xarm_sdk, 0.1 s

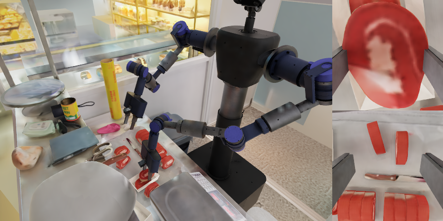R 576 -193 247, 41 4 -91, 9 -100 0, 59. L 591 20 57, 20 -2 -98, -11 -99 0, 61. Camera 897 658 948, -46 -68 -56, -83 56 0
right.set_servo_cartesian([575.9, -193.0, 247.5, -179.8, -24.1, 5.1])
right.set_gripper_position(557)
left.set_servo_cartesian([591.1, 19.8, 57.4, -179.9, -11.3, -6.5])
left.set_gripper_position(575)

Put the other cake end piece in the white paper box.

right.set_servo_cartesian([574.8, -189.4, 246.6, -180.0, -24.1, 5.0])
right.set_gripper_position(560)
left.set_servo_cartesian([591.4, 21.1, 56.4, -180.3, -11.4, -5.8])
left.set_gripper_position(846)
